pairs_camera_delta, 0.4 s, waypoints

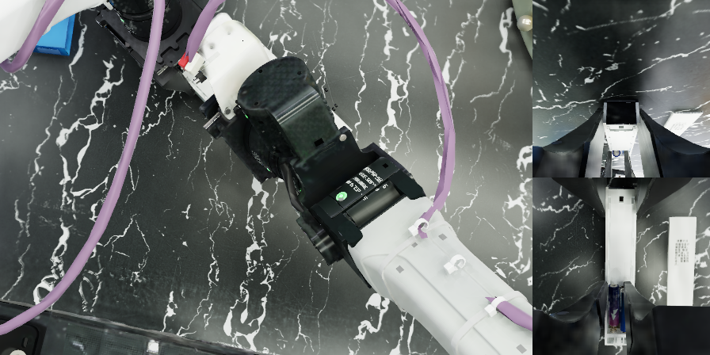R -23 -58 738, -50 -41 76, 71 -70 9, 17. L -79 -116 774, 9 22 97, 72 -69 9, 28. Camera 767, 0 -13 -99

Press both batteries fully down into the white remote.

R: position x=+0 y=+4 z=+4 rotation rx=+0.0 ry=+0.2 rz=+0.2 grip=-2 | L: position x=-12 y=+2 z=+16 rotation rx=-0.3 ry=-3.2 rz=-0.1 grip=-10
